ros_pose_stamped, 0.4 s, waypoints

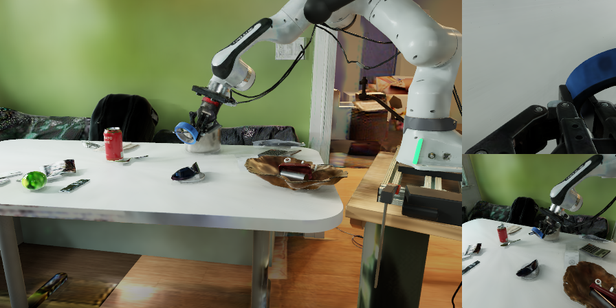R 748 124 87, 20 46 -87, 94 14 30, 14. Camera -30 1141 352, 51 -83 -25, -85 -52 0
pose: {position: {x: 0.7484, y: 0.1239, z: 0.0875}, orientation: {x: -0.604, y: -0.754, z: -0.251, w: 0.065}}
gripper: {position: 0.0143}

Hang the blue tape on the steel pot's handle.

pose: {position: {x: 0.7556, y: 0.1216, z: 0.0814}, orientation: {x: -0.601, y: -0.753, z: -0.259, w: 0.069}}
gripper: {position: 0.0006}
